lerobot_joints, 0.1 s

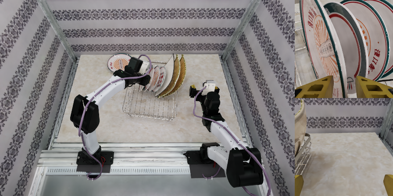R joints 4 58 22 22 9 1, 349 -301 187, 97 -8 -25, -7 -100 2, 93. L joints -29 106 89 -31 6 -8, 421 23 176, 52 -43 -74, -49 -86 15, 23. Camera -159 6 956, 50 1 -87, 0 -100 -1
{"right_j1.pos": 4.2, "right_j2.pos": 58.2, "right_j3.pos": 22.4, "right_j4.pos": 22.2, "right_j5.pos": 9.2, "right_j6.pos": 0.6, "right_grip.pos": 100, "left_j1.pos": -29.1, "left_j2.pos": 106.3, "left_j3.pos": 89.2, "left_j4.pos": -30.7, "left_j5.pos": 5.7, "left_j6.pos": -7.7, "left_grip.pos": 25}

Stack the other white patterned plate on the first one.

{"right_j1.pos": 4.2, "right_j2.pos": 58.2, "right_j3.pos": 22.4, "right_j4.pos": 22.2, "right_j5.pos": 9.2, "right_j6.pos": 0.6, "right_grip.pos": 100, "left_j1.pos": -28.8, "left_j2.pos": 105.9, "left_j3.pos": 88.9, "left_j4.pos": -30.8, "left_j5.pos": 6.1, "left_j6.pos": -8.3, "left_grip.pos": 16}
